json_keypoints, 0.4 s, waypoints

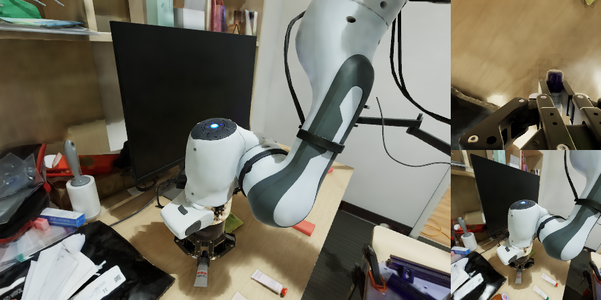R 463 110 36, 6 -6 -100, -84 -54 -2, 17. Camera 248 398 507, 47 -76 -45, -82 -56 8
{"arm": {"points": [455.3, 117.6, 155.3, 478.3, 120.4, 36.1, 447.2, 100.2, 35.4]}}

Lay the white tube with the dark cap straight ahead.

{"arm": {"points": [424.5, 89.1, 194.0, 432.2, 75.7, 74.6, 412.2, 77.7, 74.8]}}
